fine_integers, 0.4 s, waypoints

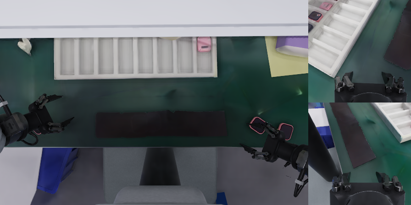R 156 -261 53, 20 56 -80, 94 -33 1, 65. L 242 284 61, 22 -43 -87, -90 -44 0, 72. Camera 301 -2 967, -5 2 -100, -1 -100 -2
15649,-26084,5327,-21889,-15550,-7308,6467,24218,28423,6098,23893,-14846,6202,7243

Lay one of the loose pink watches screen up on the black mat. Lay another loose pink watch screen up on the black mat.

16323,-33777,4984,-23987,-12551,-8344,6514,16882,41118,5536,26586,-11034,6622,7274
